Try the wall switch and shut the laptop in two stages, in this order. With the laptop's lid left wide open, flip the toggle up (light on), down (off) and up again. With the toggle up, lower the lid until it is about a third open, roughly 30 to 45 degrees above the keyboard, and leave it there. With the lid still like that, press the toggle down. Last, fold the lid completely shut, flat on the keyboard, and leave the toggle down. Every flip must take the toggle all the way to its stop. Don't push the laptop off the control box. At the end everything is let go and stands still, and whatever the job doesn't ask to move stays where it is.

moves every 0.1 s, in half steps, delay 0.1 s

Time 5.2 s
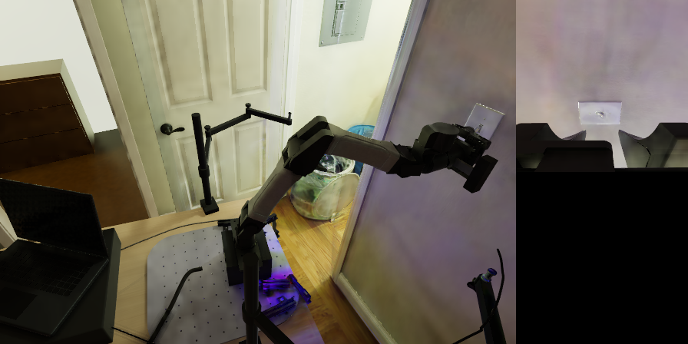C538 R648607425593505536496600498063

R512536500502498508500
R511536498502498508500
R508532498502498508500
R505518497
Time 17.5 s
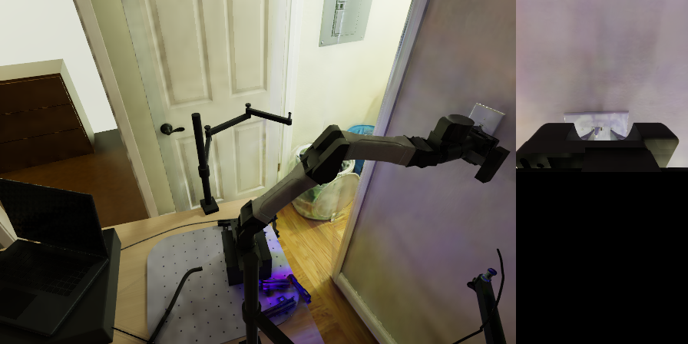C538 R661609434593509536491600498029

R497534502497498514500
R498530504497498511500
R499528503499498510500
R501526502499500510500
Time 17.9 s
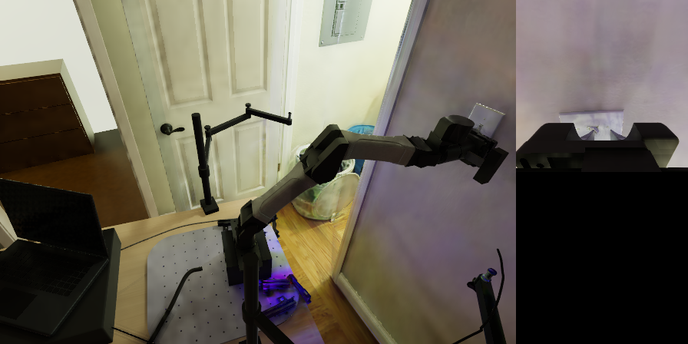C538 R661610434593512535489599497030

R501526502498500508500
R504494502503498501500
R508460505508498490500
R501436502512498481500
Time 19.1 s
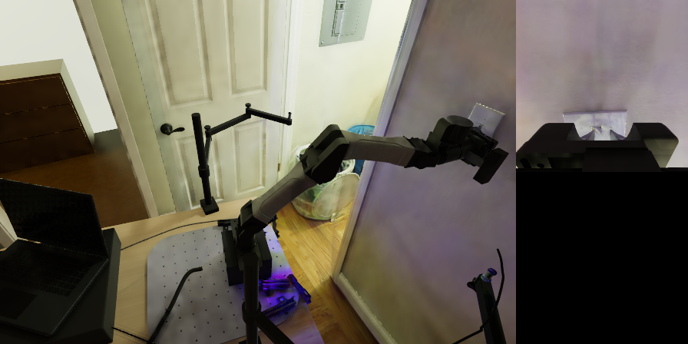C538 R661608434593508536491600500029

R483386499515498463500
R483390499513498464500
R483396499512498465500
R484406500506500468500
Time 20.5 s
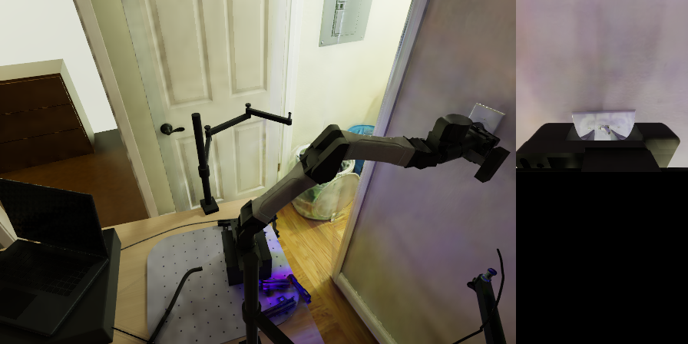C538 R661604434593502536495600505030

R482416494502502476500
R485430495502502480500
R488452496501502486500
R488452496501502486500
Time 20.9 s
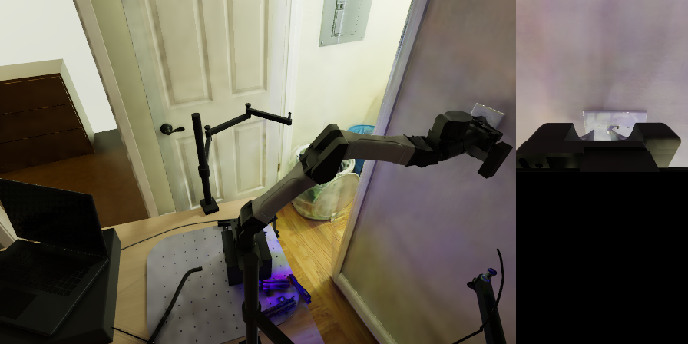C538 R660599434593497537500600506030

R488452496501502486500
R486452497501502486500
R488452496501502486500
R488454496501502486500
R460444480499502491500
R433434466499504494500
R392426437498510504500
R377462413495516522500
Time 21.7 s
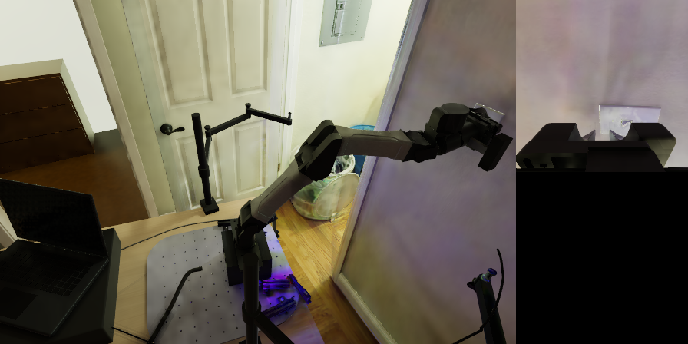C538 R652583432592487536511599507027

R411580395488522558500
R475702389489526593500
R530794386489532621500
R554838381490534639500
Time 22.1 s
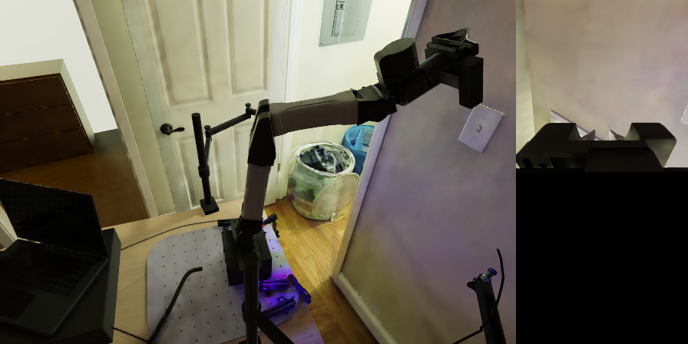C538 R612537416588460526540591505027

R544838375493538640500
R515814370493538632500
R485794371495540624500
R469782371500540619500
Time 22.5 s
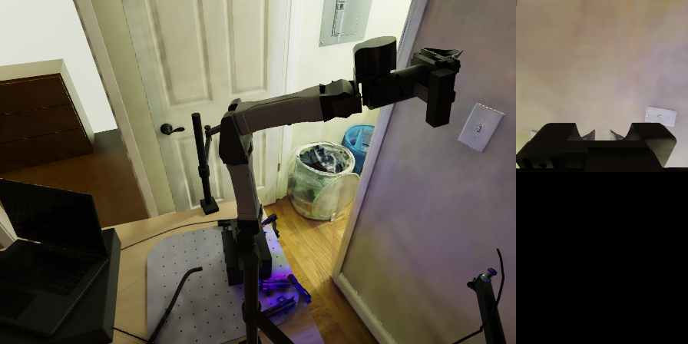C538 R600544398598480507520598497027

R463786373504542619493
R465792369509544620493
R464798370516546623493
R460800368522548622500
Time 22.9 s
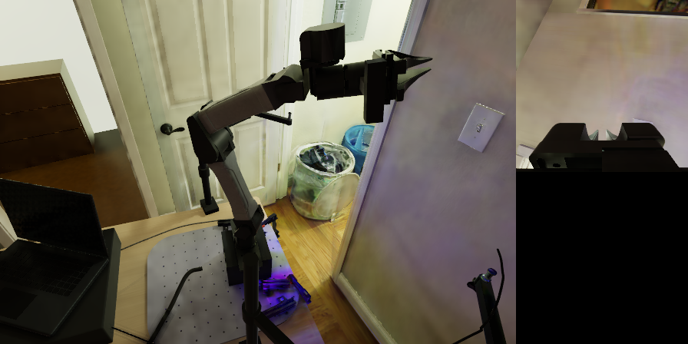C538 R577543382598488482510599487018

R446792371527550619494
R429778375530552615500
R414766381535554612495
R403756386542556608500
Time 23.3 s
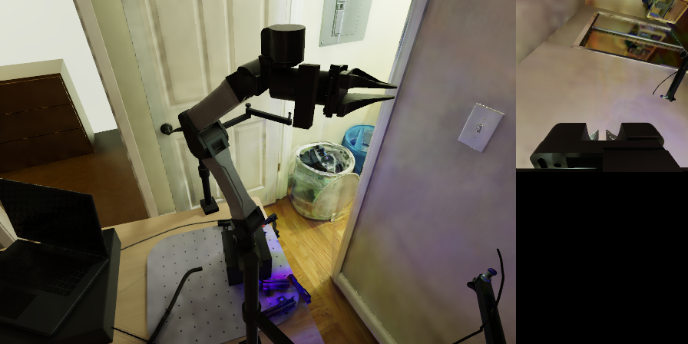C538 R557551367588501452490598483014

R398748396548558602495
R393744401554558598500
R395740407562558596500
R391732409568558590500
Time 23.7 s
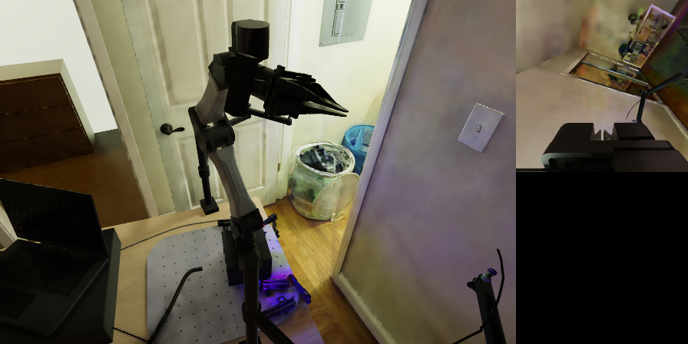C538 R533555357562508422470594486005

R391728412576558583500
R386728412583558576500
R382722420590556567494
R377714427593556561494
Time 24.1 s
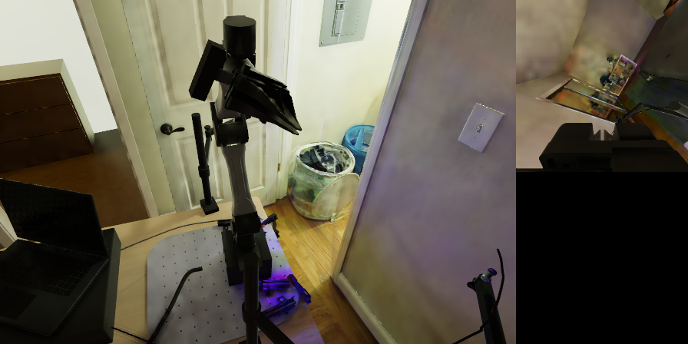C538 R512559350525514404452588500003

R372712428598556551500
R367714426603556543500
R354718424609556534500
R344720428614556527500
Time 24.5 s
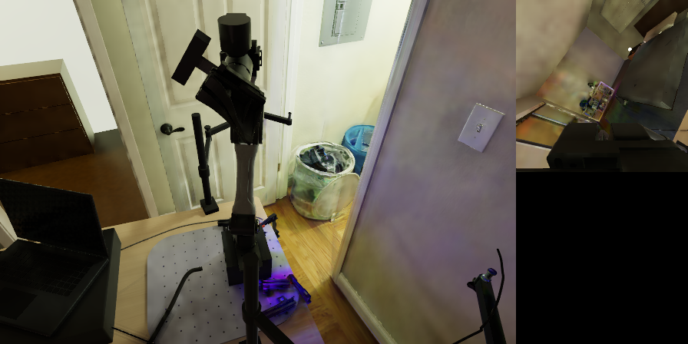C538 R492561346485517403444579523000

R336722440615556517500
R331722452616556507500
R322726467616554498500
R316726478614554492500
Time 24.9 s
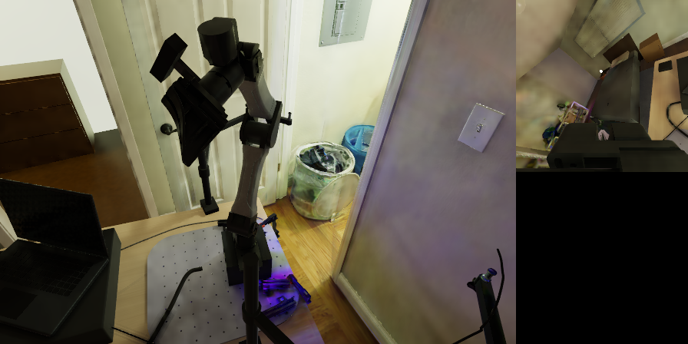C538 R467567341448527419450567554000

R317730491612550484500
R320732499608548477500
R323742513605546469500
R328754524606544462500
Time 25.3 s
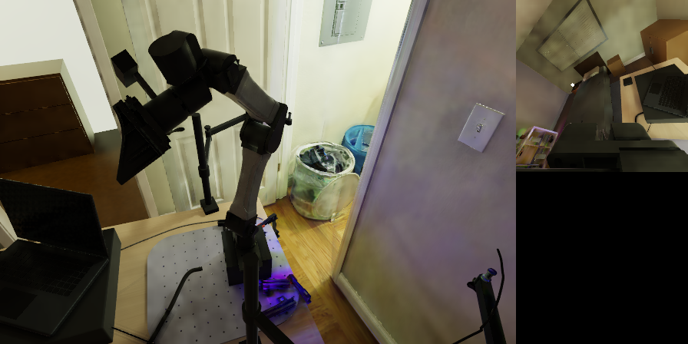C538 R439575341423535447470553579000

R336766538604542456500
R346776546603540450500
R372778551597534444500
R398772555590528441500
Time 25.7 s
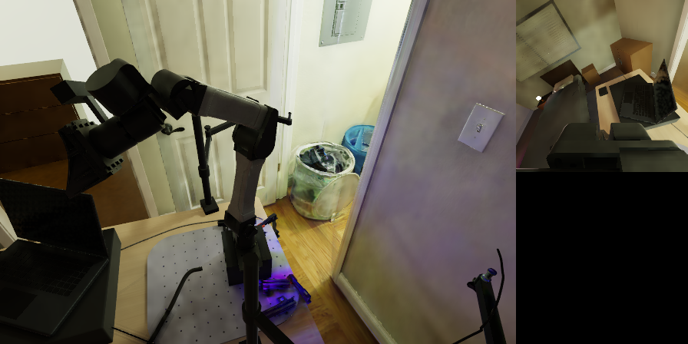C538 R414587346412542478494537593000

R431754553582520439500
R454740548576514440500
R481722537571506439500
R500714531565500437500
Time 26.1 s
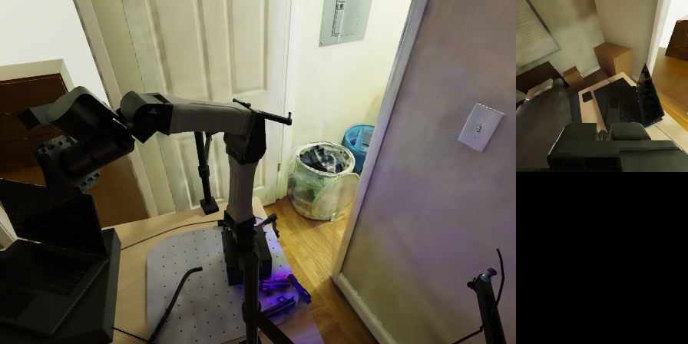C538 R400595351410544496509528596000

R511708526563498434500
R513710525562496432500
R515712526562496432500
R515712526562496432500
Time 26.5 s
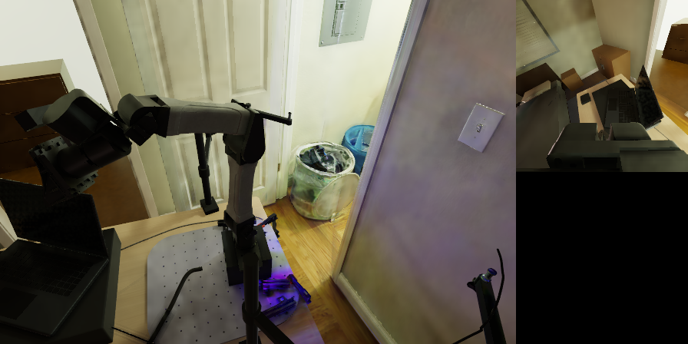C538 R399596351410543498510527596000

R519704524559496434500
R523676523550496440500
R532638525542498449500
R535598528531498458500
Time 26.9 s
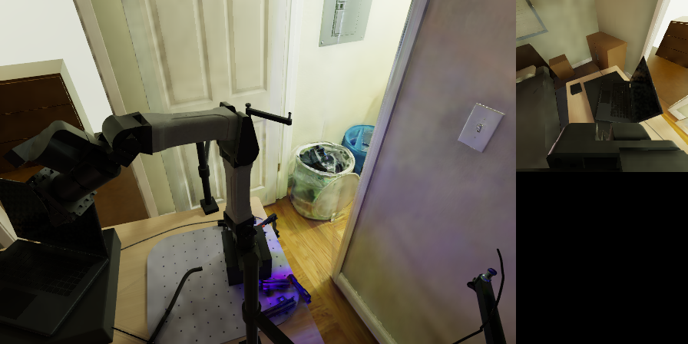C538 R397611351416554503511511599000

R537568527523500468500
R535548523518500475500
R531536521514500480500
R526528517511500484500
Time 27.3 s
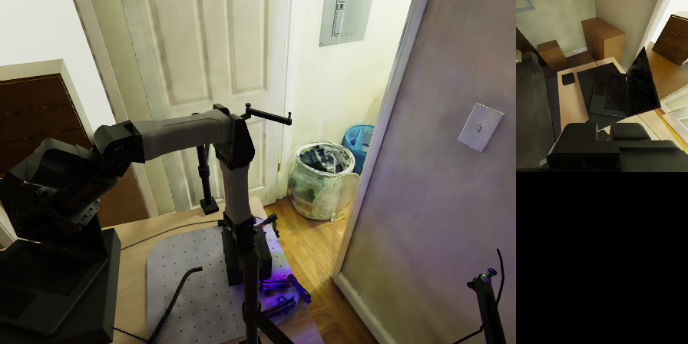C538 R398618353422561508512503599000

R521522511508500486500
R514516508505500490500
R509508504
hold
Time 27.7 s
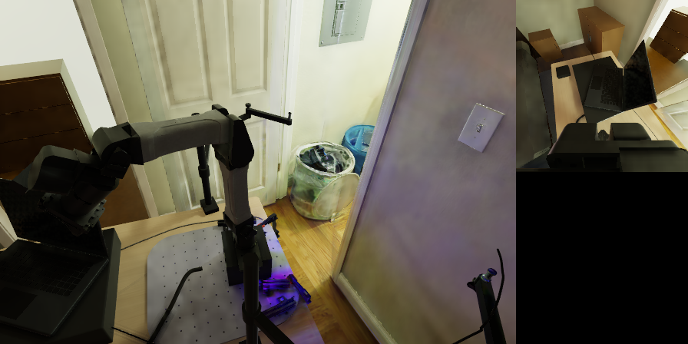C538 R401622355426566511512497599000

R501494497
R497492495
R497492495
R497492495
R497492495
R497492495
R497494495
R489490528
R482486560497502507500
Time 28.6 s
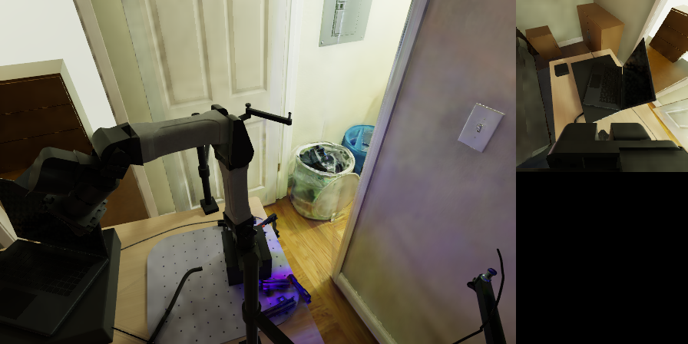C538 R402622355427567511512496599000

R473484610498502508500
R471480641499498510500
R471478653498494513500
R469482650499490517500
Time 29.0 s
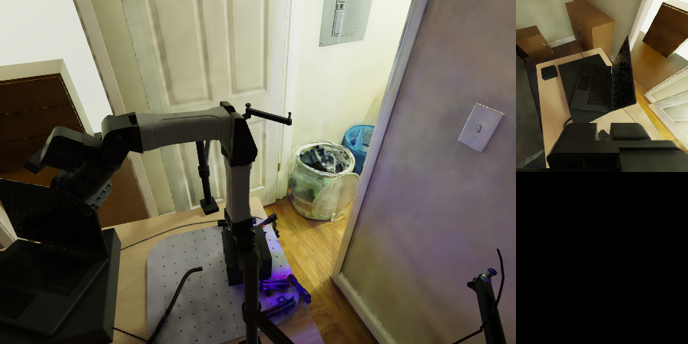C538 R398623375429568517520496598000

R471504639500486516500
R472520631503482517500
R459544606503482517500
R447558583504480519500
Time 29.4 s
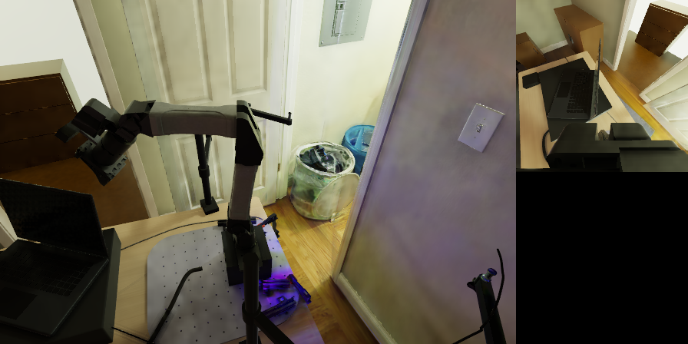C538 R395627403428567520525498597000

R428564536504480519500
R415566502504482519500
R407562470503484517500
R413560452503488512500
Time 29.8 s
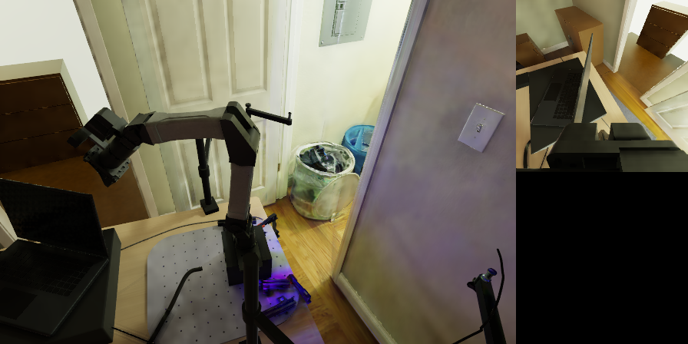C538 R387639411426565517521499598000

R424534429503490512500
R435514420503496512500
R449494419503502512500
R454478416500504512500
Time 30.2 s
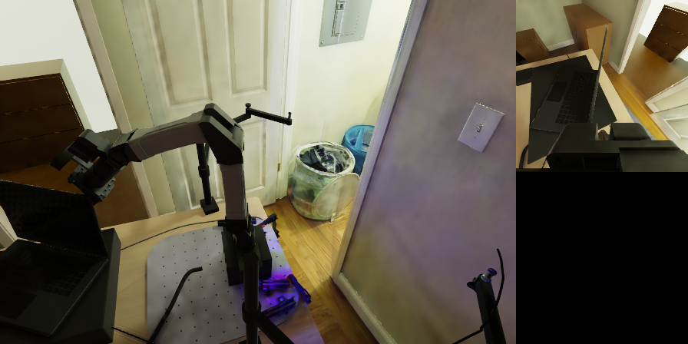C538 R378647402425565513515497599000

R454476400498502513500
R456476391497502511500
R458486392496504509500
R458492392496506509500
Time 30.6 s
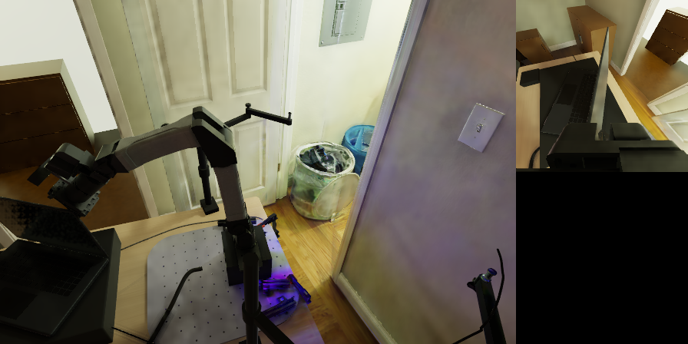C538 R373646387424564513514496599000

R461502393496506509500
R463510392495506510500
R465522395495506510500
R464530398495506510500
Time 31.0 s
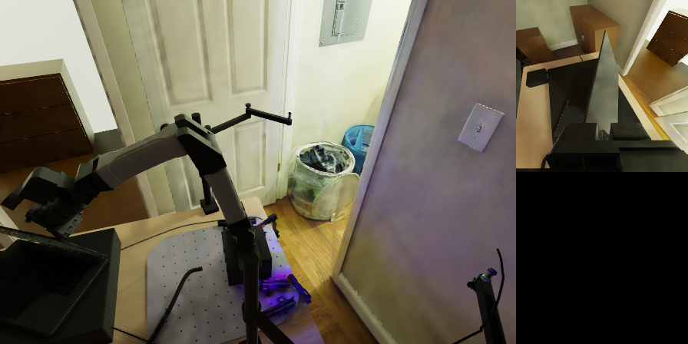C538 R369650372424564515514494599000

R465532407493504511500
R467532415491504512500
R470522431491502512500
R473512444491502512500
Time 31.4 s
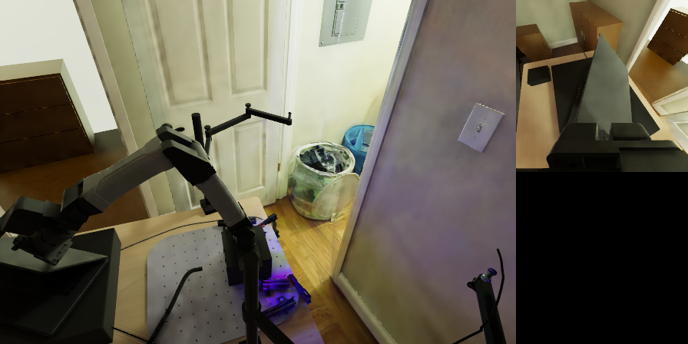C538 R366658361425564516515493599000

R477498458491502512500
R478490467491502512500
R481484472493502511500
R481482472493500511500
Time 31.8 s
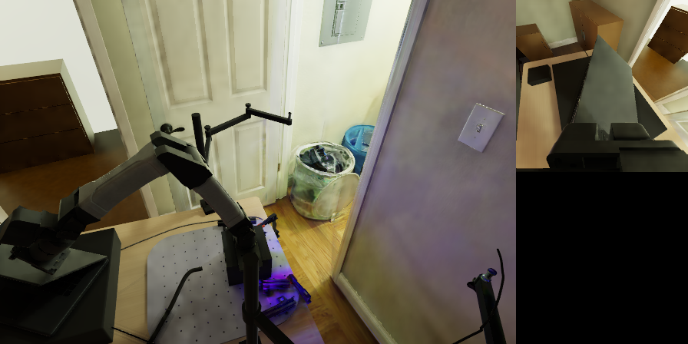C538 R365660358425564516516494599000

R483486475495500510500
R486490480496500509500
R488492484496500509500
R490494487497500507500
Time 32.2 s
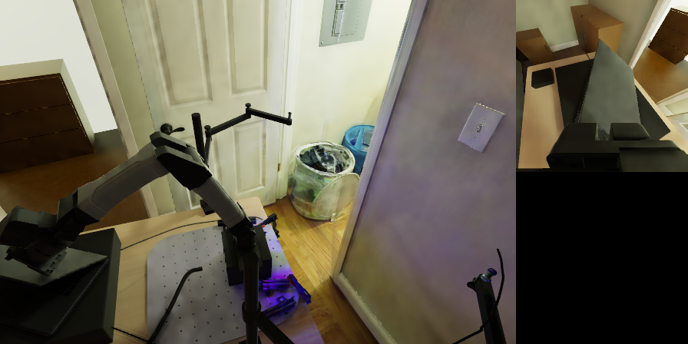C538 R364659356423562515516496599000

R492494491
R496500498
hold
hold
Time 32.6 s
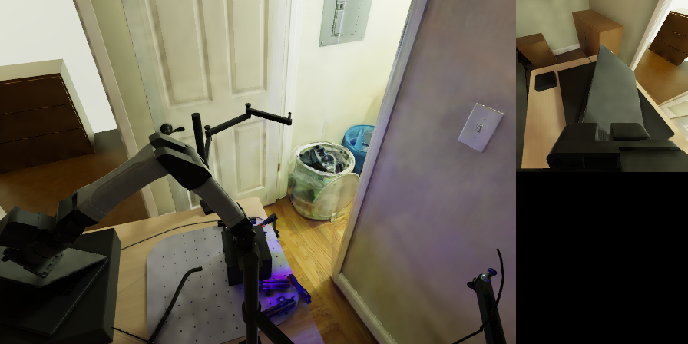C538 R363658355422560514516498599000

hold
hold
R510464501499500498500
R519426500496498498500
R549376492490494495500
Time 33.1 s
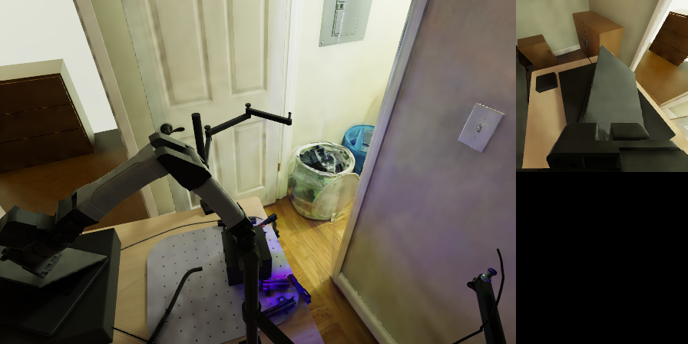C538 R362656354421560514516499599000

R584344484482490490500
R628330472476482484500
R657324462472478484500
R681344456471474483500
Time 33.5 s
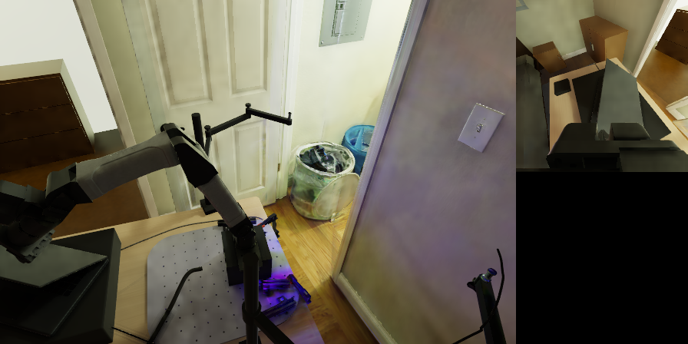C538 R368635349420560505512508599000

R695376455475470478500
R707408460479468473500
R710424465482468474500
R717432477483466475500
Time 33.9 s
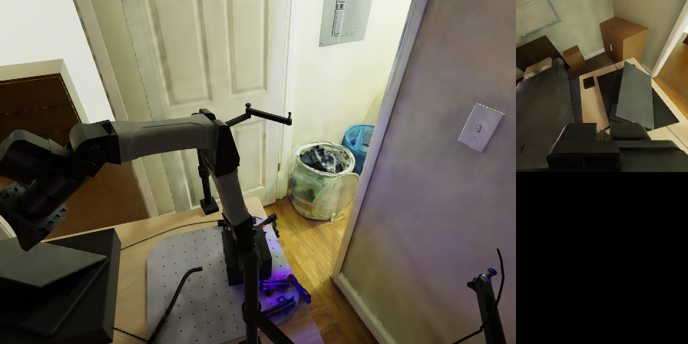C538 R391612337422560483497523597000

R721432486482466478500
R722432500480464479514
R721436510481462481508
R720448524483460480511
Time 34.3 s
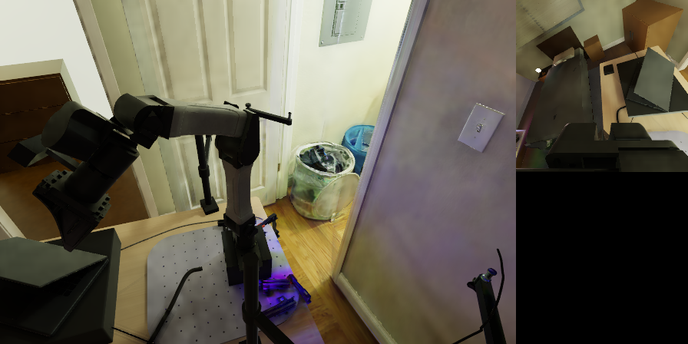C538 R422600328431561461480535591007

R720458536486456480500
R718468551488454479514
R714476565488450479500
R707486581488446479510
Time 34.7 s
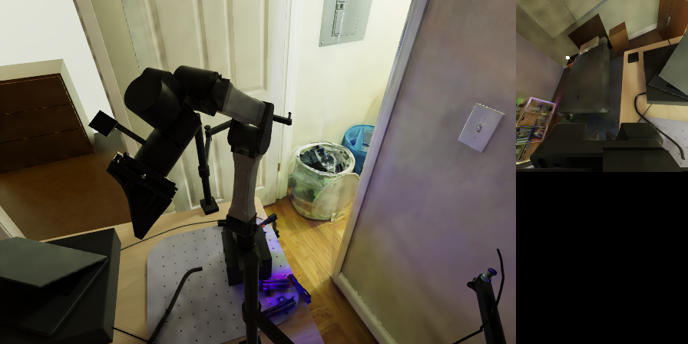C538 R455589327447557437459547578016

R698494593489442478506
R680510602493438476510
R664518602496436477505
R645524597499436475510
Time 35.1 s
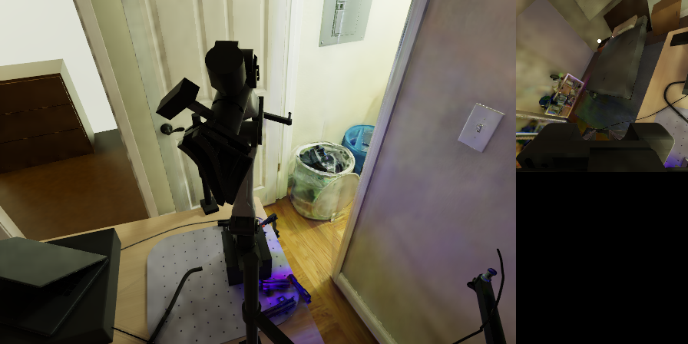C538 R488582336479548415439561550027

R635522592499436475506
R621518584501440474510
R616510577499438475505
R609496568497444472510
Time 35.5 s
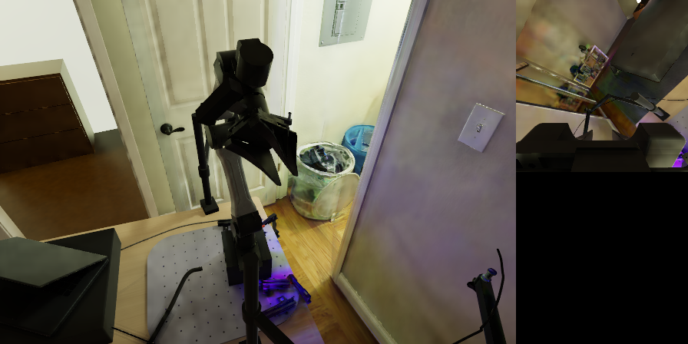C538 R514582350523545414432571519039

R611486559498446469506
R622480562498446466510
R628472565502446464505
R639468575505446462510
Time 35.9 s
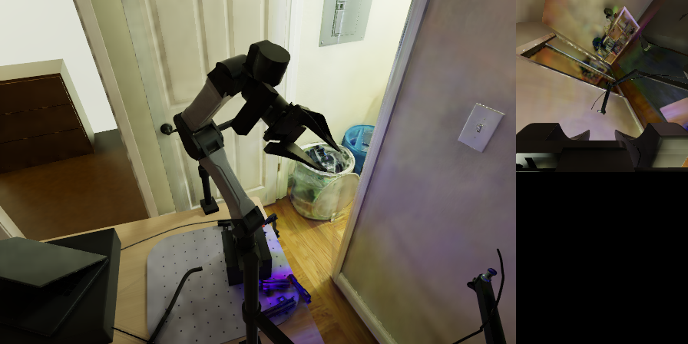C538 R536580362560538430441581494051

R648464579510446462506
R660470591514444466506
R664476597516446469500
R662480610519446470500
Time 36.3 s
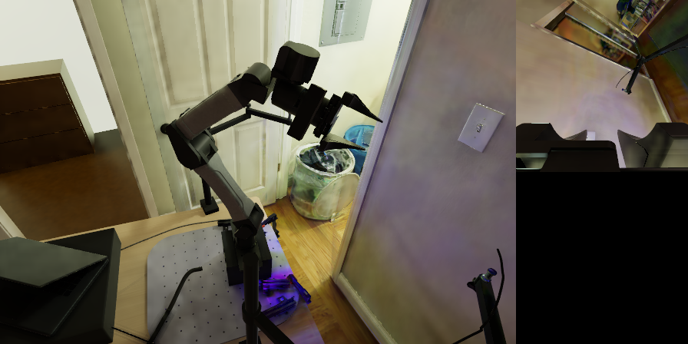C538 R562575376584529454460590482059

R656484619520446471500
R649490623523448472500
R645492625523448472500
R645508625525450476500
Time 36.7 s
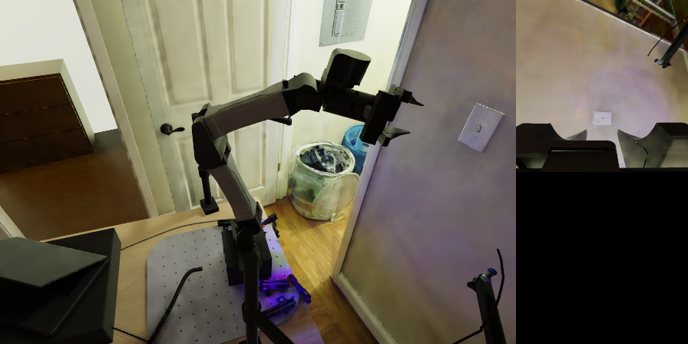C538 R591575395596523483474595482059

R646524622524450478500
R644542614524452481500
R639548607522454482500
R632558591522456482500
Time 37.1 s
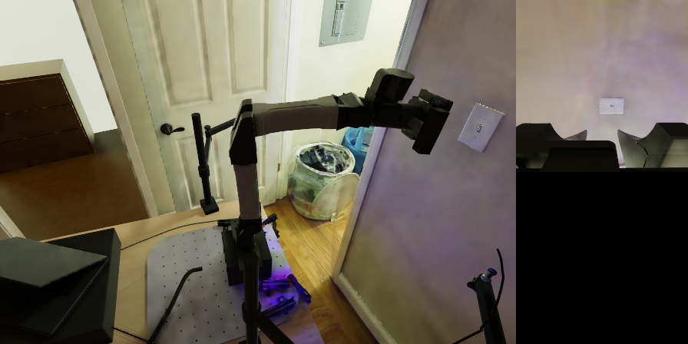C538 R618585414598518508483598489059

R627558580522458482500
R605546558518464480500
R587534543516470481500
R558510530512478481500
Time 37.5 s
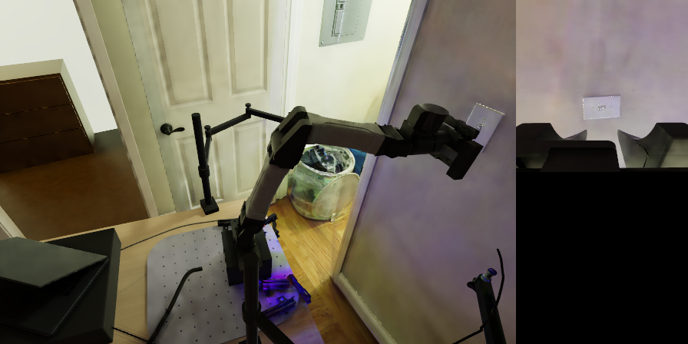C538 R642604425595516527485599496059

R546492522509484483500
R519476512505488485500
R504472507503492489500
R492478502501494495500
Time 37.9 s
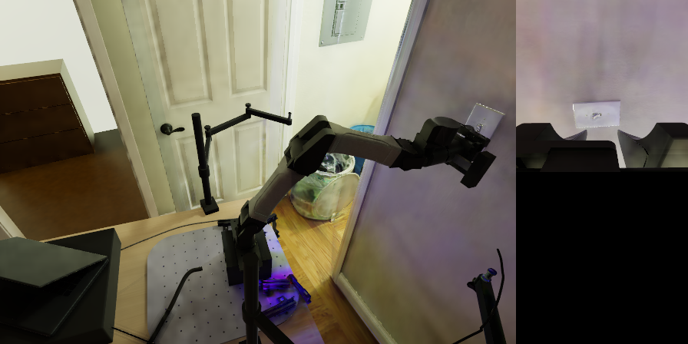C538 R650607429594509534490600499059

R493486500
R495492499
R495494499
R496494498
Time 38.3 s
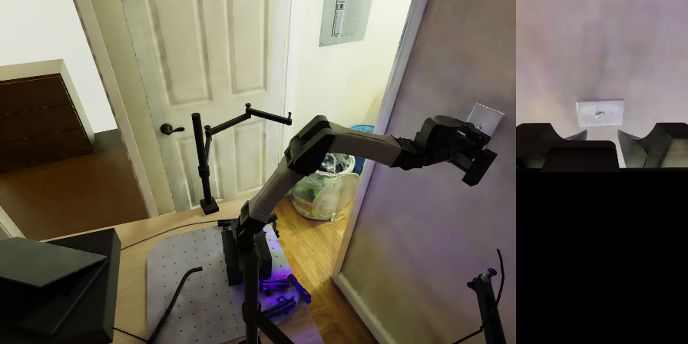C538 R650606429593508535492600500059

R495494496
R497494495
R498496497
R498496497
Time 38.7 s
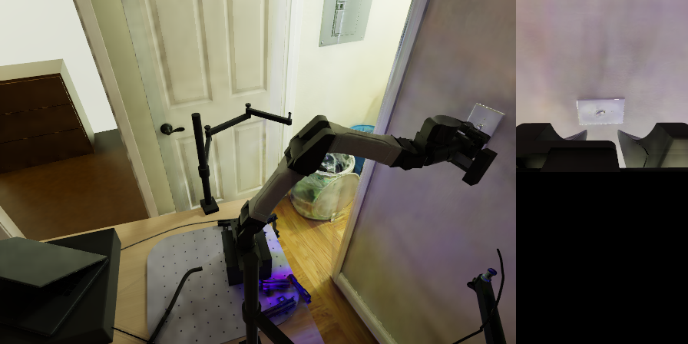C538 R650606430593507536492600499059

R499496498
R499496498
R499496498
R499496498
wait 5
R518510506
R532518514
R541526517
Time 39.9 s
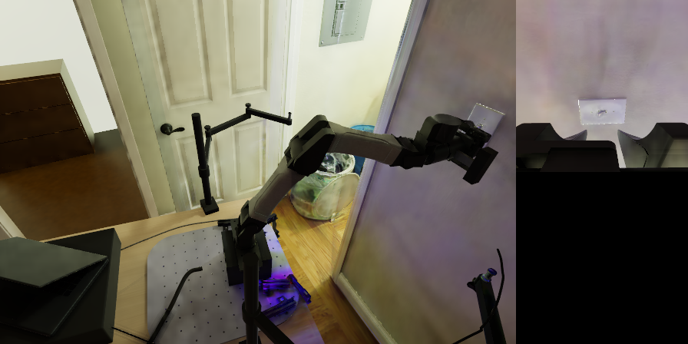C538 R650603430593506536494600500059

R547544516
R546560522500500512500
R542558524500500512500
R532552523500500512500
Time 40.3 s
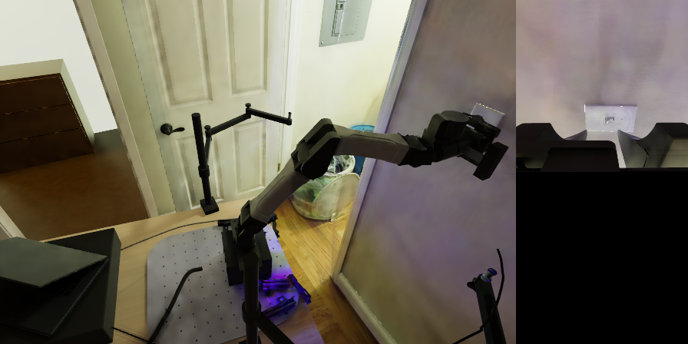C538 R655601431593502537497600500059

R533536524499502510500
R539526526499502510500
R534530522499502510500
R526546517498502513500
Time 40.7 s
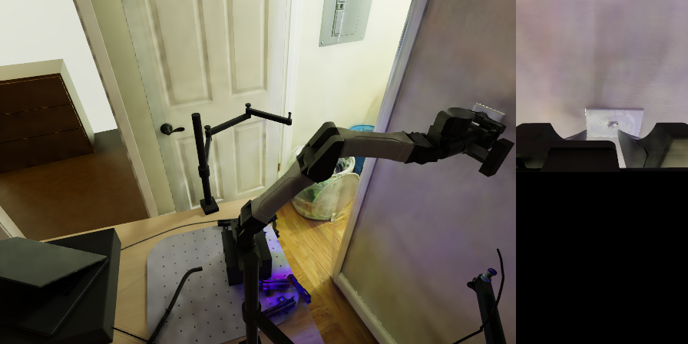C538 R658598433593501537499600500059

R520562514498504515500
R521566511498504515500
R521564511499504514500
R521560511498502513500
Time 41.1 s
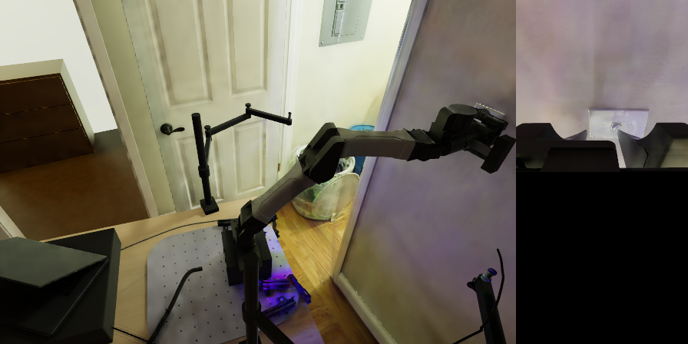C538 R659597433593502537498600500059

R518556510498502513500
R511540507498502508500
R504514500
R498492497
